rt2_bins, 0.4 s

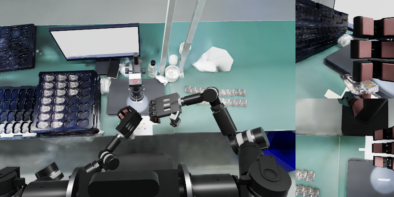R 373 -190 230, -79 30 -54, 61 45 -65, 74, tips -30 89 165, -12 167 191, -17 191 168, -15 210 139. L 456 68 66, 35 -36 -87, -93 0 -38, 0, tips -14 -101 156, -23 -89 112, -29 -107 88, -29 -126 64. Camera 60 -48 1466, 34 -2 -94, -4 -100 1

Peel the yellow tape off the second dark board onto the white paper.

0 128 128 128 128 128 128 93 128 128 128 128 128 128 128 128 128 128 128 128 141 137 123 95 147 141 255 128 128 128 128 128 128 128 128 128 128 128 128
